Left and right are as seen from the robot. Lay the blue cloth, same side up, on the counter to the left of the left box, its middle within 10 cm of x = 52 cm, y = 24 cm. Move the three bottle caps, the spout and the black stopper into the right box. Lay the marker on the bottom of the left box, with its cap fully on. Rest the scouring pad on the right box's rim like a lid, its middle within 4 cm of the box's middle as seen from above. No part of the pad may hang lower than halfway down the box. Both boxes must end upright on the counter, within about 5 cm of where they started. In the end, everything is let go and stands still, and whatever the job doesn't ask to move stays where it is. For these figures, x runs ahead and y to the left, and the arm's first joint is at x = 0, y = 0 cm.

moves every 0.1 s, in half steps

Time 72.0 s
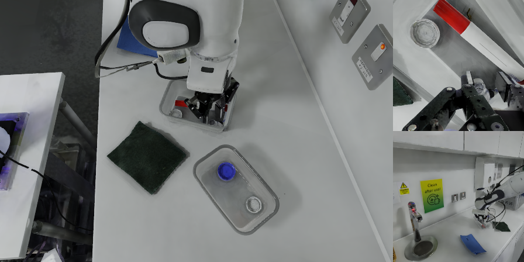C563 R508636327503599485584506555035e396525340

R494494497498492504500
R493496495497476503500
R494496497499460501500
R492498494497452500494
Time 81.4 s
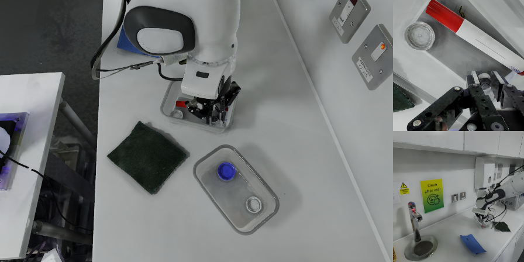C563 R509636326507599488588500547022e395524339

hold
hold
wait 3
R501476499
R501450499
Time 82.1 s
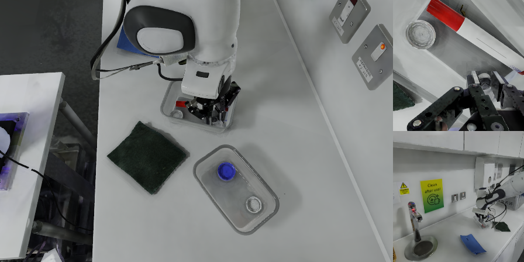C563 R509635326507599488588500548022e395524339

R501408499500508500490
R499374496501518501490
R503386446501532504490
R509412397501544504490
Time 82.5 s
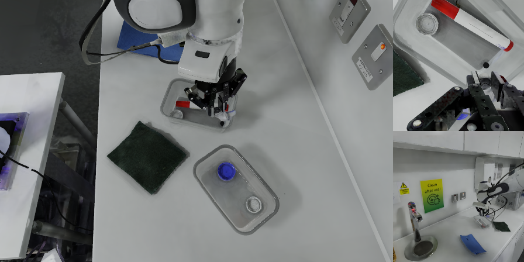C563 R510622324507599488591498542022e391521337

R514454352498550504490
R521484330500552506490
R528504329501550504490
R538512336501550504490
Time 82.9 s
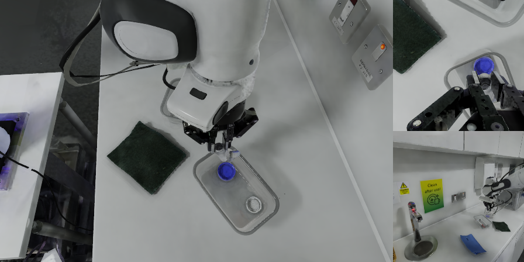C563 R510615295504599487599499517022e394522331

R537550389500544503490
R534584439500538503490
R529602487498526504490
R529604506500516503490
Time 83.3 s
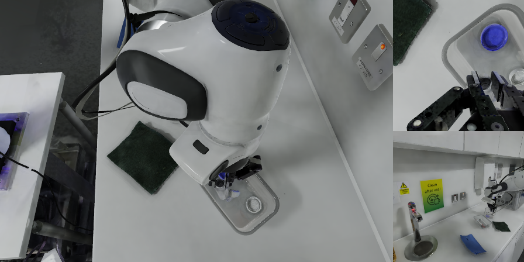C563 R511623283500599487600500500021e401527328

R531584510500508500490e542548505
R529564509
R526536508
R524518503502504496490
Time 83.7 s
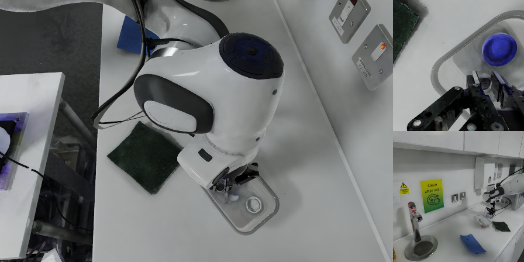C563 R512634284498599485600502499021e405532329

R522506504502504496490
R521504505
R519506507503504497514
R518506505503504497508
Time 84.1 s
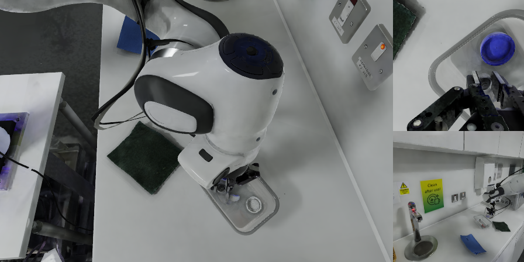C563 R513634284499599485600501498024e405532329

R518506505503504497508
R514506501
R508506500
R506504500
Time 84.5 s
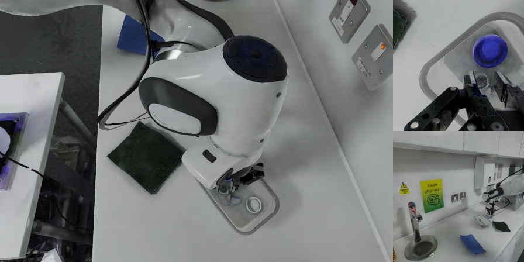C563 R515635284500599486600500496029e406533329

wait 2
R496498501
R496498501
R496498501
R496498501
R496498501
R496498501
R496498501
R496498501
R496498501
R496498501
R496498501
R496498501
R497496500
R497496500
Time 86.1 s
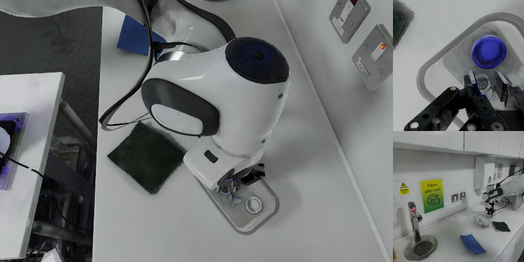C563 R515636284500599486600500496029e407534329

R497496500
hold
hold
hold
hold
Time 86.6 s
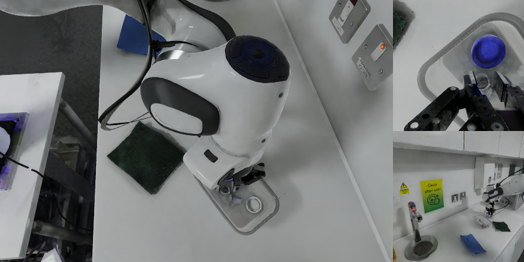C563 R515635284500599486600500496029e407534329

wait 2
R497476500
R497450500
R499410501500482503500
R500378503498466507500
R496398547498440510489
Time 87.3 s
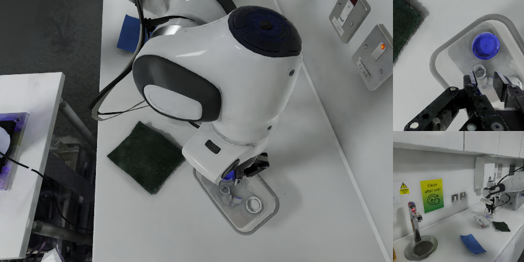C563 R514624286499599488600501505028e403530329

R493430590497424511489
R486472634495412513492
R482502662495408515500
R478516666495408515500
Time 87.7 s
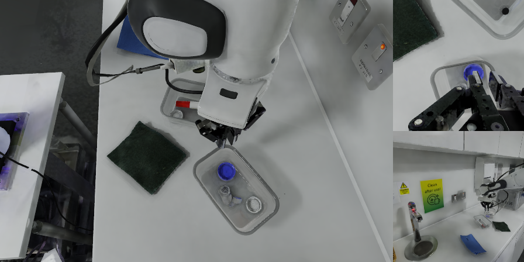C563 R513617306499599489589506546018e398525331

R474518656496412514500
R477512618495428510500
R480506585495442507500
R485502540496464504500
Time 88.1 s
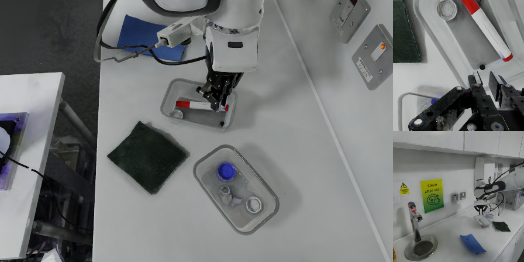C563 R511619327497599488567510573018e396524336

R491502511496478501500
R495502494496488501500
R496502490496492501500
R499504490494494500500
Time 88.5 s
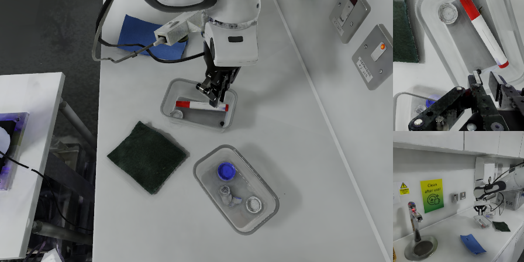C563 R510619328497599488563511577018e395524336

R499504490494496500500
R499502493
hold
hold
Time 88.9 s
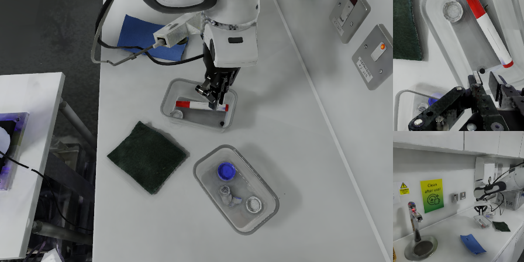C563 R509619327497599486562513577018e395524336

hold
R503500503
R503502503
R503502503
hold
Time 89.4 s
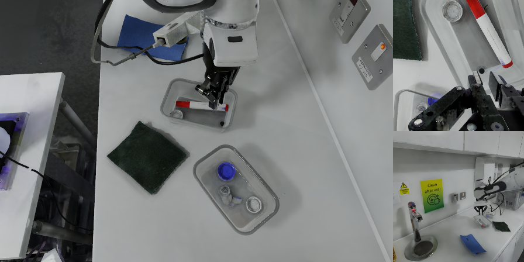C563 R510619327497599486562513578018e395523336

hold
hold
hold
hold
R503522497
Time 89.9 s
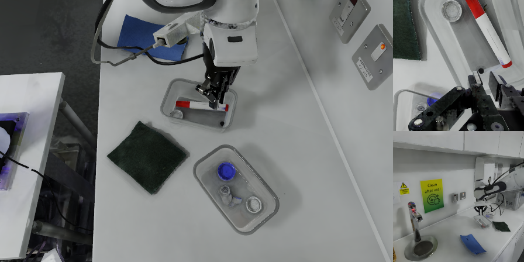C563 R510619327498599486562512578018e395523336

R504544496
R504566496
R507580496
R511578498
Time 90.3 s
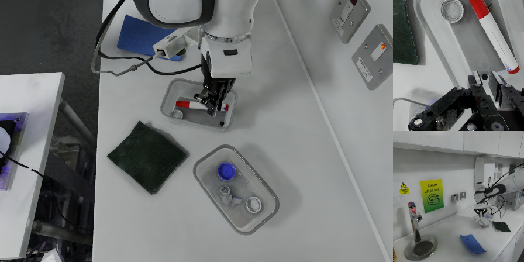C563 R509626326498599485562513578018e396524337

R511570498
R513556499
R513546499
R516532499506498500500
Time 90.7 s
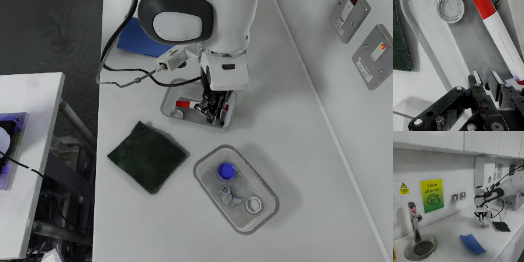C563 R509633325498599484561514578018e398526338

R520522501506494500500
R520516501506484500500
R520514501506476500500
R518514500506470500500
